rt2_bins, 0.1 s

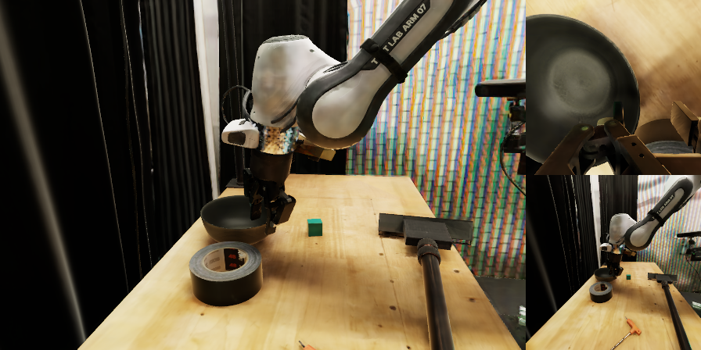R 584 -60 76, 18 -15 -97, -74 63 -23, 46. Camera 425 510 364, 25 -92 -30, -97 -25 -4

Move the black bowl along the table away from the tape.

0 129 128 124 127 127 128 122
